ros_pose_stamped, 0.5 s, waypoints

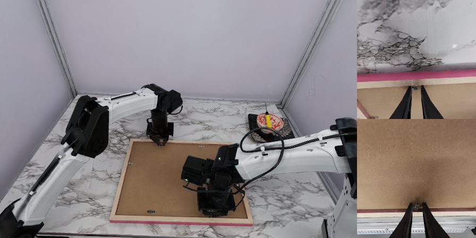R 111 -100 28, -1 -1 -100, 1 -100 1, 20. L 390 76 28, 5 -4 -100, 0 -100 4, 18. Camera -167 24 640, 76 -2 -65, 1 -100 4
right_pose: {position: {x: 0.1114, y: -0.1005, z: 0.0279}, orientation: {x: 1.000, y: 0.005, z: -0.005, w: 0.005}}
right_gripper: {position: 0.0196}
left_pose: {position: {x: 0.3902, y: 0.0758, z: 0.0284}, orientation: {x: 1.000, y: 0.001, z: 0.024, w: 0.019}}
left_gripper: {position: 0.0185}

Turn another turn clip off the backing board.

right_pose: {position: {x: 0.1111, y: -0.1007, z: 0.0267}, orientation: {x: 1.000, y: 0.024, z: -0.007, w: 0.006}}
right_gripper: {position: 0.0000}
left_pose: {position: {x: 0.3891, y: 0.0778, z: 0.0260}, orientation: {x: 0.999, y: -0.019, z: 0.024, w: 0.014}}
left_gripper: {position: 0.0000}
